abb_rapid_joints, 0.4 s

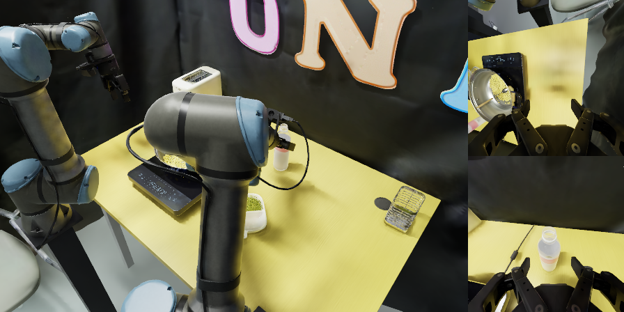R joints -60 -117 -115 8 76 13, 702 -133 149, 75 13 -64, 17 -98 0, 87. L joints -49 -88 -108 -84 77 222, 437 437 225, 1 -26 -96, 0 96 -26, 87. Camera -120 -666 912, 56 52 -65, 67 -75 -2
T_ROB_R: MoveAbsJ [-60.1,-116.6,-114.7,8.4,75.9,13.2], vmax, fine, tool0;
T_ROB_R: g_MoveTo 87.0;
T_ROB_L: MoveAbsJ [-48.6,-87.6,-108.0,-83.9,77.1,222.0], vmax, fine, tool0;
T_ROB_L: g_MoveTo 87.3;

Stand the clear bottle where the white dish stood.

T_ROB_R: MoveAbsJ [-60.9,-120.6,-111.5,9.3,76.5,12.6], vmax, fine, tool0;
T_ROB_R: g_MoveTo 87.6;
T_ROB_L: g_MoveTo 87.2;
